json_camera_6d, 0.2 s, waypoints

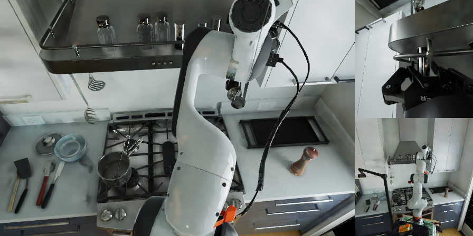R 234 -293 709, 30 -31 90, -94 -26 23, 54. Camera 1196, -1 -65 -76
{"arm": {"position": [0.234, -0.293, 0.709], "rotation": [-0.160, 0.917, 0.366, -0.939, -0.255, 0.230], "gripper": 0.054}}

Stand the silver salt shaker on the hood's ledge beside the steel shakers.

{"arm": {"position": [0.235, -0.297, 0.704], "rotation": [-0.159, 0.912, 0.379, -0.939, -0.258, 0.226], "gripper": 0.054}}
